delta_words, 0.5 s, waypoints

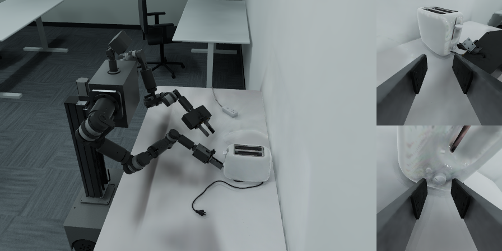R 171 1214 1396, 83 45 -34, -12 -45 -89, 35. L 120 1117 1562, 62 48 -63, -71 0 -70, 38. Camera 1262, 0 56 83, 100 0 0

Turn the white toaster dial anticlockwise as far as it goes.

R left 2 down 1 away 1 tipaway 34 tipright 5 close 1 L right 0 close 1
